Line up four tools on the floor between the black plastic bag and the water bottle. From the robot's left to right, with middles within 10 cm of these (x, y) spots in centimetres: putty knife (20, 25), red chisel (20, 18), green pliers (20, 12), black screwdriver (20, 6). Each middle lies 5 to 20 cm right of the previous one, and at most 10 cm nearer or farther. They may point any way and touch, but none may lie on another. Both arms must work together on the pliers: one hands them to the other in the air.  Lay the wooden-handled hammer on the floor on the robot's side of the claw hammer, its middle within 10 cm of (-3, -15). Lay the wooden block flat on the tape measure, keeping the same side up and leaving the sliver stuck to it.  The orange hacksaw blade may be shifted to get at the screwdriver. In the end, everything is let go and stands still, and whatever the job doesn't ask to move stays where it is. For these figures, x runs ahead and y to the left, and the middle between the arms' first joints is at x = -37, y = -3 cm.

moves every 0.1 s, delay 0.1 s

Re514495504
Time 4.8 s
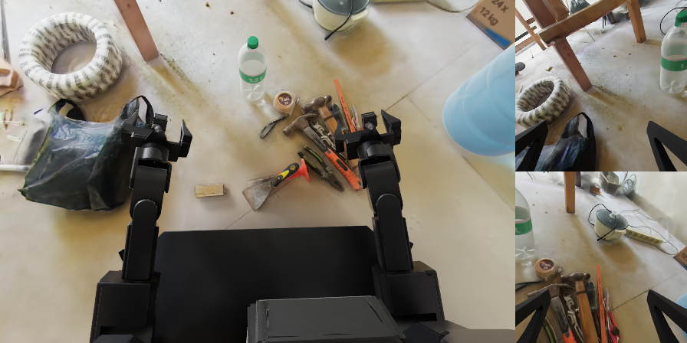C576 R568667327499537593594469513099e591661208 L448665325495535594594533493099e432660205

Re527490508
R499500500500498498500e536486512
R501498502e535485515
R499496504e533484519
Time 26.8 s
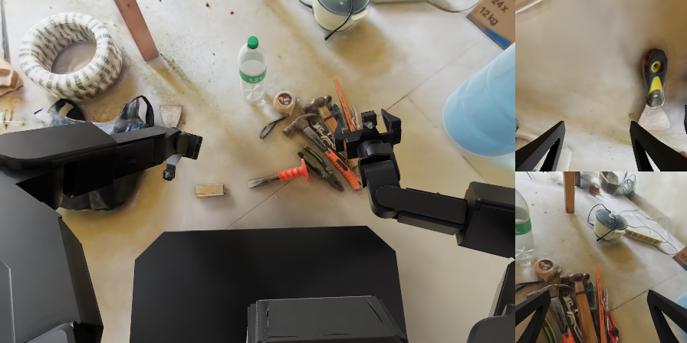C576 R568667327500537593594469513099e627617260 L455718324511597523404504529065e417608283

L524491491500511497500
L527492492501512497500
L534493492502515497500e505502502
L531495491501512497500e503504500
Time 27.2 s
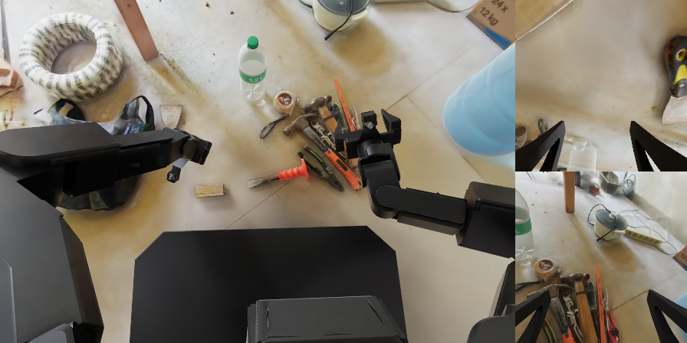C576 R568667327500537593594469513099e627617260 L463716321516596523411505545065e418608284

L533496490500510495500
L535498487500514496500
L529497490500511497500
L530497489500512497500
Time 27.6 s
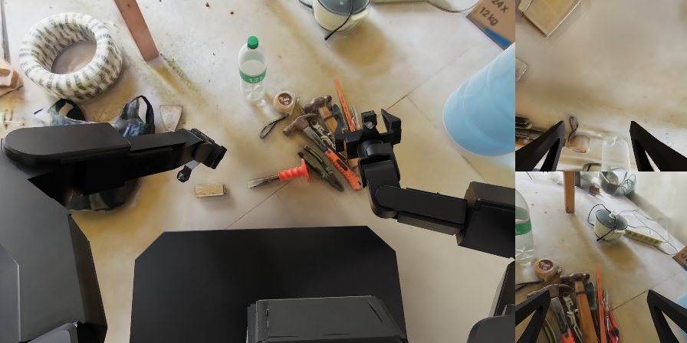C576 R568667327500537593594469513099e627617260 L475715318524595521420508559065e421609285

L531497489501515497500e509505502
L526497493501511498500e507506500
L529497492501510496500
L532498489501514497500
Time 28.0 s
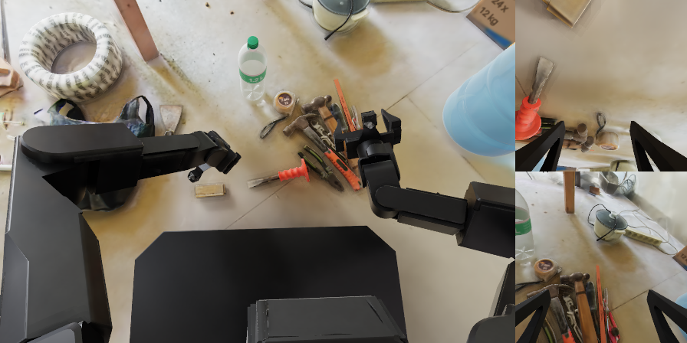C576 R568667327500537593594469513099e627617260 L486715315531594517432509573065e426611286

L527498492500510498500
L527498493501512498500
L525499494502514498500e513505502
L519498498502510499500e509505501
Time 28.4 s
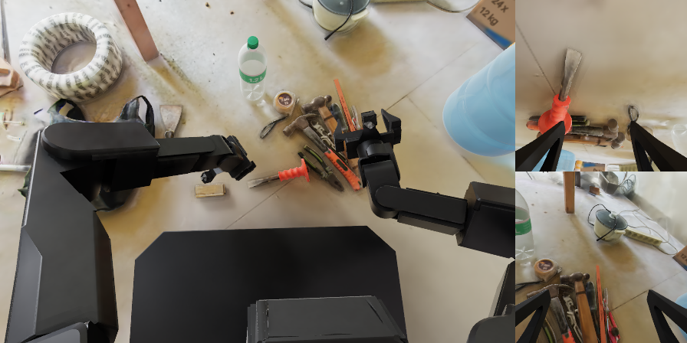C576 R568667327500537593594469513099e627617260 L499715310537592511448510585065e432613288

L525497497501508498500
L529499493502513498500
L526499494501511498500
L524501494501510498500
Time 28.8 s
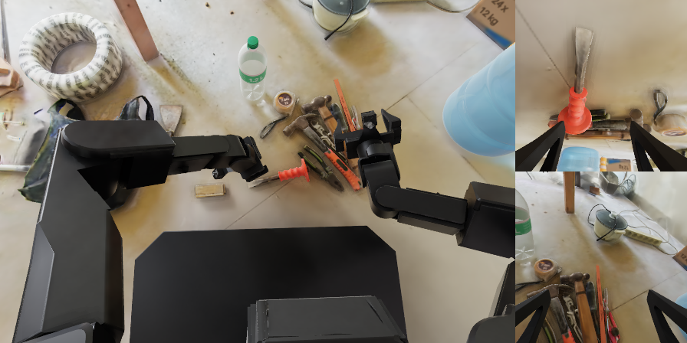C576 R568667327500537593594469513099e627617260 L510714308542591507464510593065e438614289

L520504497502510499500e517507500
L521505498502509500500e519507500
L516502498500504498500
L510505500500503499500
